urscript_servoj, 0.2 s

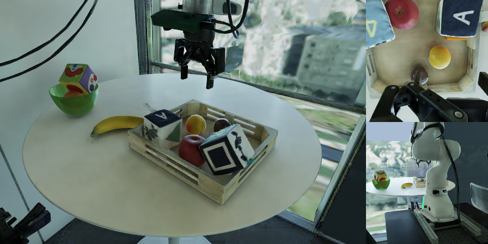R joints -8 26 -3 -95 2 121 1, 663 -120 165, 0 1 -100, 18 98 1, 87. Camera 159 -417 382, 72 48 -50, 57 -82 3
servoj([-0.1371, 0.4607, -0.0525, -1.6569, 0.0364, 2.1201, 0.0148])
rq_move(1)

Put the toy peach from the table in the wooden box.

servoj([-0.1305, 0.4659, -0.0556, -1.6527, 0.0250, 2.1215, 0.0323])
